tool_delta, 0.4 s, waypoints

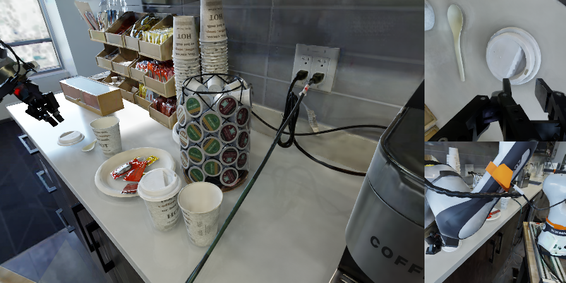R -578 389 814, 51 86 -5, -85 51 14, 35. Camera 456, -1 52 86, 100 3 0

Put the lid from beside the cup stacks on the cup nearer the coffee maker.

R519475515455502496554
